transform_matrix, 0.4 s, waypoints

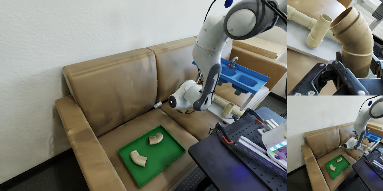R 413 -107 199, -1 -95 -32, -84 -16 51, 50. Camera 29 642 820, 64 -40 -66, -47 -88 7
matrix: 0.539 -0.842 -0.013 0.413 -0.276 -0.162 -0.947 -0.107 0.796 0.514 -0.320 0.199; gripper: 0.050

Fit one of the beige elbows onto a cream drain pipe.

matrix: 0.075 -0.997 -0.026 0.435 -0.066 0.021 -0.998 -0.182 0.995 0.076 -0.065 0.203; gripper: 0.009
